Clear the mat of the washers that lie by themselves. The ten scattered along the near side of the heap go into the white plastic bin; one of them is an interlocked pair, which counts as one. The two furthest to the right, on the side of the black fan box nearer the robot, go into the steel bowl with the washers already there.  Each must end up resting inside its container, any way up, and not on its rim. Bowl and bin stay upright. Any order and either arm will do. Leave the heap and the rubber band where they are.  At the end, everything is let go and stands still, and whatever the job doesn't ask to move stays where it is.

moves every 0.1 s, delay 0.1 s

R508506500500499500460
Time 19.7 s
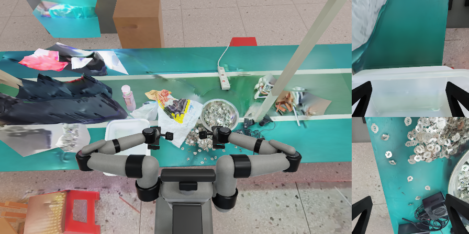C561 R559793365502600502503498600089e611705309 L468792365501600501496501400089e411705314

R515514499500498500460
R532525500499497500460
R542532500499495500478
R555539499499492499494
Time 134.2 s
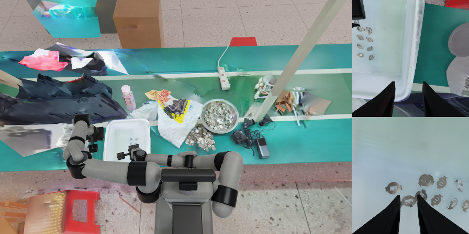C561 R426832358467593517475474593021e520763325 L388780365500600500401500484032e412690303

R496502502
R498500502
R499500501
R499500501
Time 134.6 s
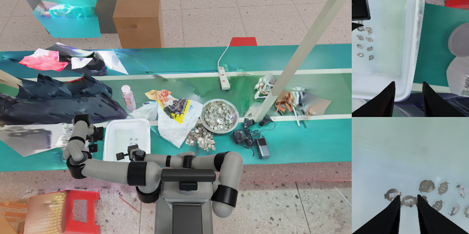C561 R425832359466593517475474593021e518763324 L388780365500600500401500484032e412690303

hold
hold
hold
hold
R503491499500500500530
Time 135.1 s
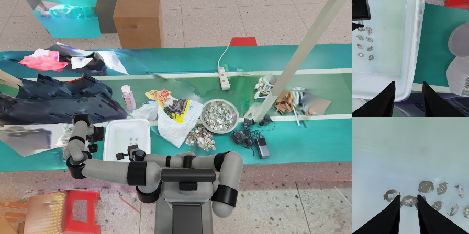C561 R425832359466592518475473593021e519763324 L388780365500600500401500484032e412690303

R507482498500500500530
R513467497499501499526
R518459495498500497507
R533454497498500496500
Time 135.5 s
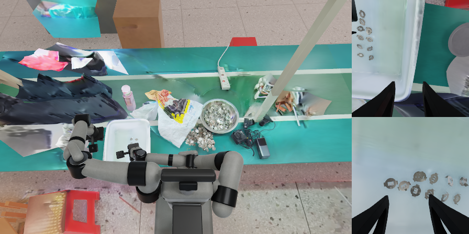C561 R428820358467593517477474594049e525762329 L388780365500600500401500484032e412690303

R546454500499501496500
R560465503498502494500
R567476504497501493500
R573484505497502492500
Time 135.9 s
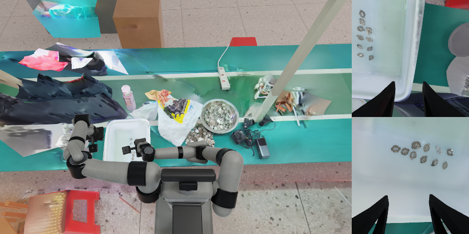C561 R448803357471595515477478595049e540755338 L388780365500600500401500484032e412690303

R574488506497503492500
R575493506496503493500
R575496506496503493500
R577501505496503492500
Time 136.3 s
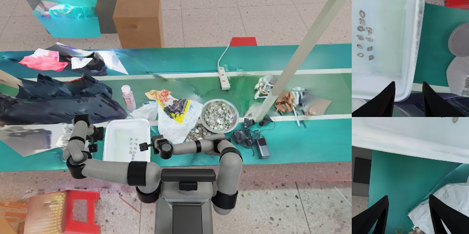C561 R477799359480597512478484596049e563746342 L388780365500600500401500484032e412690303

R576502505496503492500
R575503505495503492500
R574503504495503493500
R574501504496503493500
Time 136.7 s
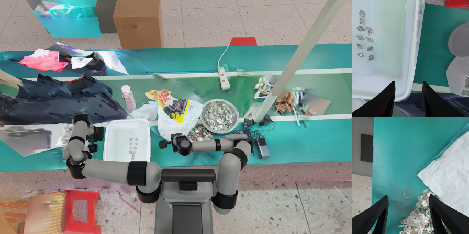C561 R505799361489599508480490598049e586737335 L388780365500600500401500484032e412690303

R575499503496503493500
R574495502496503494500
R574491502496503495500
R566491498495502496500e532452462
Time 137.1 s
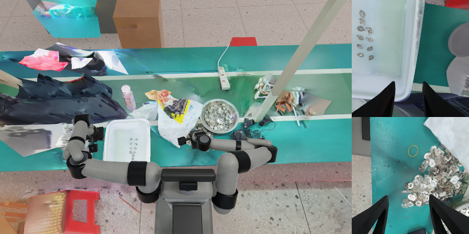C561 R534797364496600505482495598049e604724322 L388780365500600500401500484032e412690303

R558491496496502496500e522450467
R543489500499502497500
R534490501
R519493499
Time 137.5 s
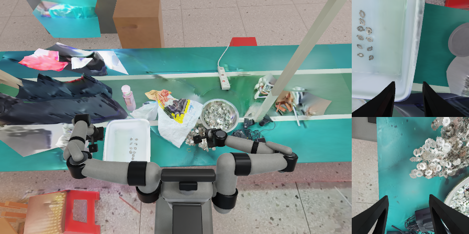C561 R552794363500600501484499599049e611710310 L388780365500600500401500484032e412690303

R511495498e499480494
R503498497e497486499
R502496501
R500498501
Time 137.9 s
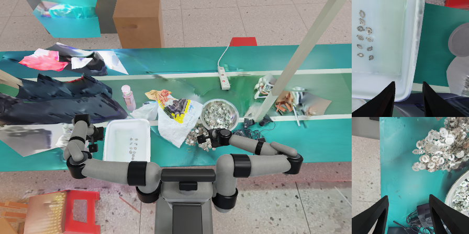C561 R555793363500600500484500599049e612705308 L388780365500600500401500484032e412690303

hold
hold
hold
hold
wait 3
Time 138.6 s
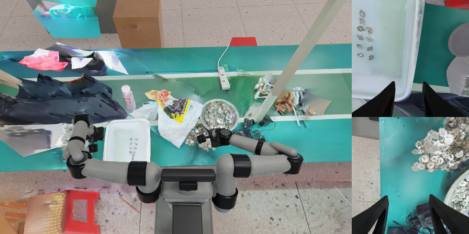C561 R555793363500600500484500599049e612705308 L388780365500600500401500484032e412690303

hold
hold
hold
hold
